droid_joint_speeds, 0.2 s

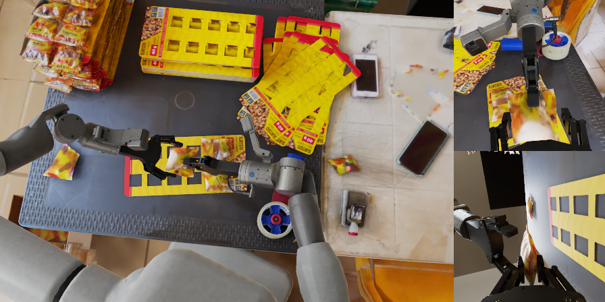R joints 24 0 -41 -61 79 67 14, 313 200 118, -23 94 -26, 7 -25 -96, 15. L joints 3 85 41 -99 -49 -24 -43, 301 231 136, 24 -85 -47, -96 -26 -1, 71. Camera 127 7 1142, 24 11 -96, 43 -90 0

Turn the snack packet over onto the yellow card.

[0.00, 0.00, 0.00, 0.00, 0.00, 0.00, 0.00, 0.84, -0.02, -0.11, 0.01, 0.06, 0.08, 0.03, 0.00, 0.00]
